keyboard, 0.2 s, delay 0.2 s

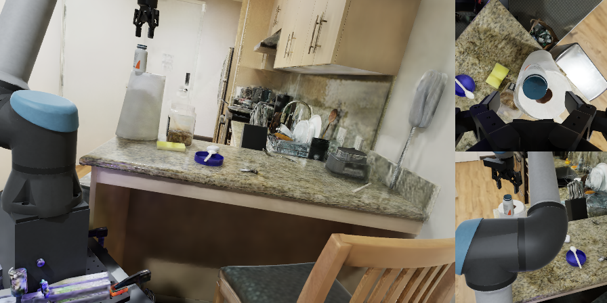R -351 -80 1259, 0 100 0, -73 0 69, 84. Camera 342, 5 25 97, 98 -18 0

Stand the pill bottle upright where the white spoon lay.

> f29 x1
